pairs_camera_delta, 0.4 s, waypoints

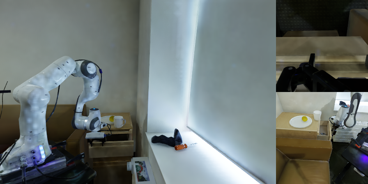R -344 459 1159, -2 95 31, -100 0 -8, 83. Camera 852, 0 -99 -12

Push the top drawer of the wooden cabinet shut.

position x=-6 y=+0 z=+89 rotation rx=+8.8 ry=+0.5 rz=+1.2 grip=+1
